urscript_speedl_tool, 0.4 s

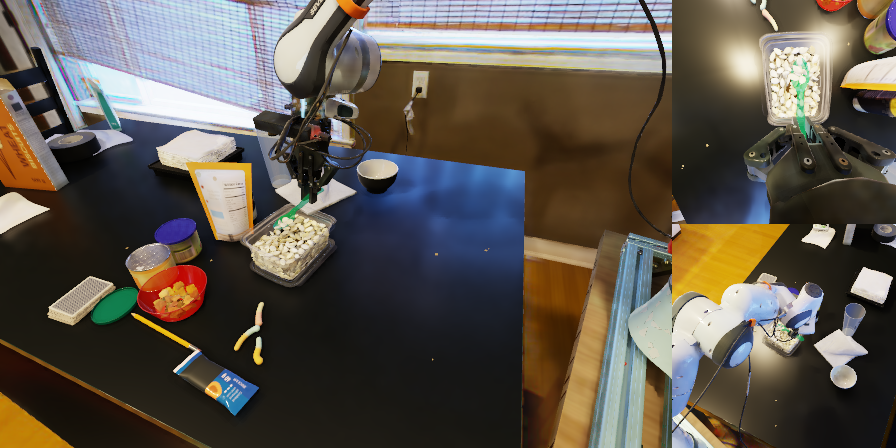R -77 395 649, -12 98 -16, -81 0 58, 17. Camera 515, -3 59 81, 100 5 0

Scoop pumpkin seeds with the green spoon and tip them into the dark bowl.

speedl(in_tool([0.000, 0.000, -0.008, 0.00, 0.03, 0.00]), a=5)
rq_move(254)
